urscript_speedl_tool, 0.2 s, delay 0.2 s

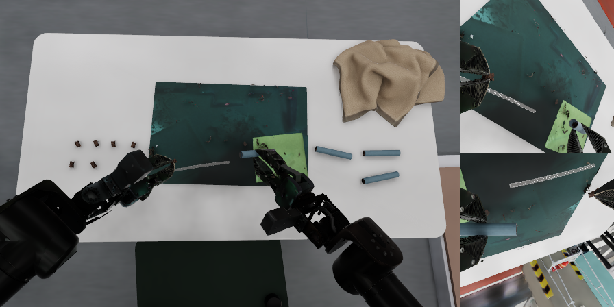R 113 766 132, -52 48 71, 23 -72 65, 17. L -114 767 106, 50 76 42, 59 5 -80, 5. Camera 850, 5 98 17, 100 -5 0

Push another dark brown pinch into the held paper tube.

speedl(in_tool([0.000, 0.000, 0.000, 0.00, 0.00, 0.00]), a=5) # right
rq_move(227) # right
speedl(in_tool([0.222, 0.069, 0.073, -0.57, -0.27, 0.62]), a=5) # left
rq_move(254) # left
